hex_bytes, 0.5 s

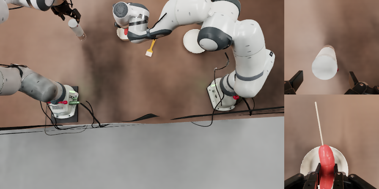R -108 1024 641, -3 94 33, 100 1 6, 25. L -425 912 613, 2 100 -3, 98 -2 -22, 88. Camera 1116, 0 98 17, 100 0 0

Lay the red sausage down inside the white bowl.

8058027FF80A8017FDFFF801803800800800800004
